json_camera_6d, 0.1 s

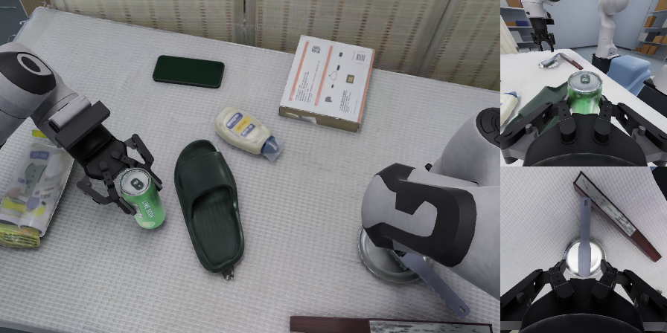R 282 118 814, 0 49 87, -82 50 -28, 72. L -188 51 845, 69 72 7, -65 66 -37, 53. Camera 867, 0 -48 -87
{"right": {"position": [0.282, 0.118, 0.814], "rotation": [0.577, 0.713, -0.398, -0.817, 0.505, -0.280], "gripper": 0.072}, "left": {"position": [-0.188, 0.051, 0.845], "rotation": [0.314, -0.209, -0.926, -0.651, 0.662, -0.370], "gripper": 0.053}}

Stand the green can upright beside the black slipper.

{"right": {"position": [0.282, 0.118, 0.814], "rotation": [0.576, 0.714, -0.398, -0.817, 0.504, -0.280], "gripper": 0.072}, "left": {"position": [-0.189, 0.052, 0.858], "rotation": [0.319, -0.195, -0.927, -0.658, 0.659, -0.365], "gripper": 0.085}}
